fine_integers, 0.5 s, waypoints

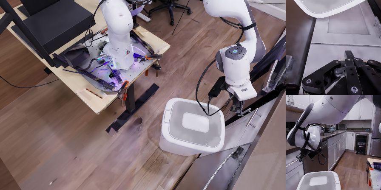R 694 118 -95, 54 -1 -84, -4 100 -4, 0. Camera 516 -398 626, -30 34 -89, 75 66 0
69442,11794,-9542,-679,25693,-406,0

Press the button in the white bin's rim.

49356,134,-17335,-3856,29216,72,1
